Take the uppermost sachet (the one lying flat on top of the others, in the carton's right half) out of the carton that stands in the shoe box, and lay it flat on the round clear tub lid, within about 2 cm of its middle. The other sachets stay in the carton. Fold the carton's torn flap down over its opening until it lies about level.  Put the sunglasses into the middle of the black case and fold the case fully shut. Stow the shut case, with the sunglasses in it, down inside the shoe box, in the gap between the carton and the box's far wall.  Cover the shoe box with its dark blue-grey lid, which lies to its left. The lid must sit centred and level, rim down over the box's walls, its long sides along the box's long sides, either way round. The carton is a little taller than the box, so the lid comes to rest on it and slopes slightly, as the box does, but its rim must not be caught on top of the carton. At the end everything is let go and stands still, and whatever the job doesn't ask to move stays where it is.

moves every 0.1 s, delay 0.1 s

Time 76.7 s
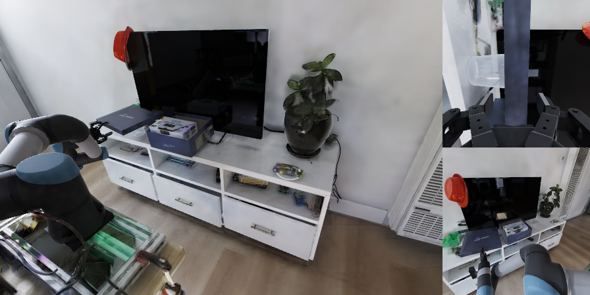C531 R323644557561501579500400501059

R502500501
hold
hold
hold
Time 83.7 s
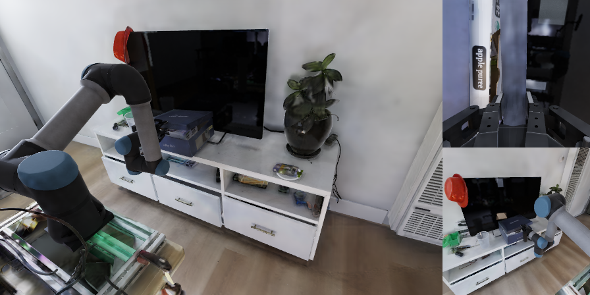C531 R420632528546511588498401513027

R500516496505501504490
R500517497506500505490
R500517497506500505490
R500513498504500503490
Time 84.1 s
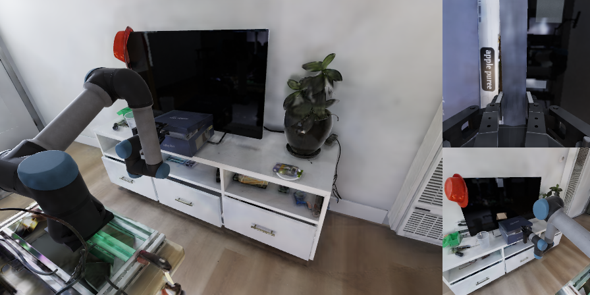C531 R419636527546509588501400509027

R500508498503500502490
R501504498
R501502499
hold
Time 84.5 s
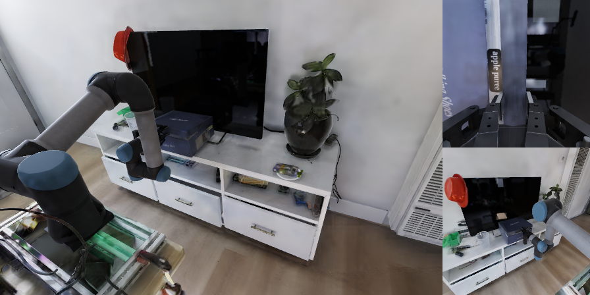C531 R419638527546508589504400507027

hold
hold
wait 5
R500500500500500500514
R500500500500500500509
